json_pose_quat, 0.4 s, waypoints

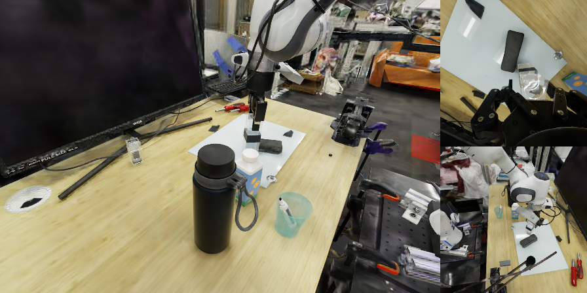R 550 -29 128, -1 0 -100, -59 81 1, 71. Camera 301 555 448, 44 -70 -55, -83 -56 5
{"arm": {"position": [0.550, -0.029, 0.128], "rotation": [0.004, 0.311, -0.951, -0.002], "gripper": 0.071}}

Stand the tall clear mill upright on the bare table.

{"arm": {"position": [0.546, -0.028, 0.128], "rotation": [0.002, 0.318, -0.948, -0.001], "gripper": 0.072}}
